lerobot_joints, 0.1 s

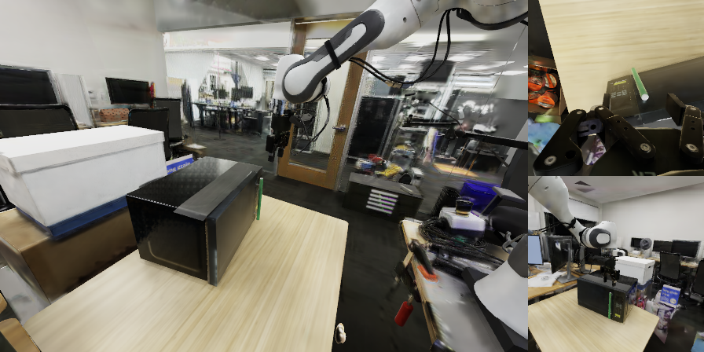R joints -49 33 30 -103 -21 134 -4, 620 -250 332, 5 -2 -100, 9 100 -1, 71. Camera 360 421 561, 38 -84 -40, -89 -44 8
{"j1.pos": -48.7, "j2.pos": 32.9, "j3.pos": 29.8, "j4.pos": -102.8, "j5.pos": -20.8, "j6.pos": 134.2, "j7.pos": -3.6, "grip.pos": 81}

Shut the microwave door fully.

{"j1.pos": -49.3, "j2.pos": 31.1, "j3.pos": 30.6, "j4.pos": -105.7, "j5.pos": -19.3, "j6.pos": 135.0, "j7.pos": -4.2, "grip.pos": 80}
